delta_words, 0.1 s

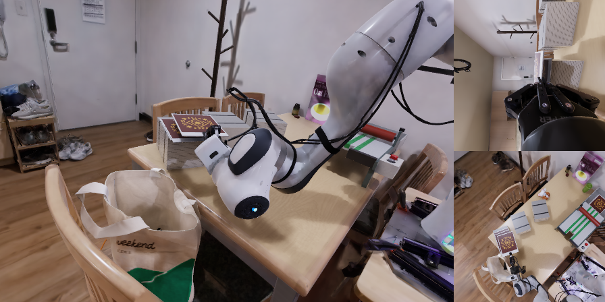R -21 281 689, -34 -1 94, -1 100 1, 4. Camera 439, 7 42 90, 99 -15 0

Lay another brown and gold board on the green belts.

R right 51 up 13 away 9 cw 4 tipright 1 close 4
